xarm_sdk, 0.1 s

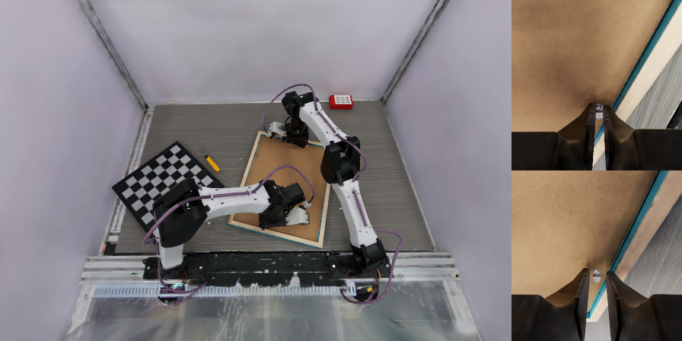R 482 -158 29, 6 1 -100, 100 -4 6, 17. L 139 1 25, 0 -11 -99, -100 -4 1, 7. Camera -116 16 856, 50 2 -87, 0 -100 -2
right.set_servo_cartesian([482.4, -158.5, 28.6, 176.6, -0.9, 87.9])
right.set_gripper_position(163)
left.set_servo_cartesian([139.2, 0.9, 25.1, 179.5, -6.1, -87.8])
left.set_gripper_position(68)

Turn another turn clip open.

right.set_servo_cartesian([484.7, -161.0, 53.6, 175.1, -2.3, 85.0])
right.set_gripper_position(211)
left.set_servo_cartesian([142.3, 4.3, 17.2, 180.2, -3.6, -105.2])
left.set_gripper_position(0)
